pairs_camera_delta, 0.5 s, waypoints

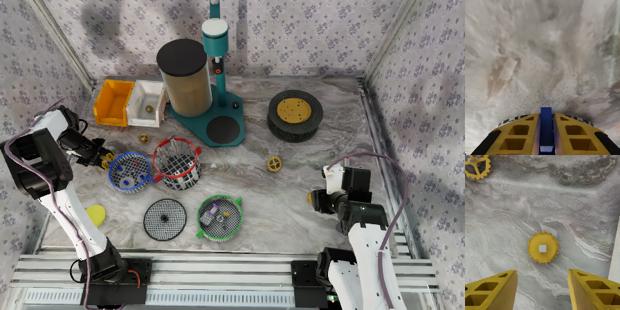R 277 123 823, -5 -3 100, 99 -11 5, 41. L -432 32 965, 40 53 75, 36 -84 40, 9. Camera 877, -2 -48 -88

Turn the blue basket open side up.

R: rotation rx=+0.0 ry=+0.0 rz=+0.1 grip=+1 | L: position x=+5 y=+15 z=-3 rotation rx=-3.7 ry=+1.8 rz=+0.4 grip=+15
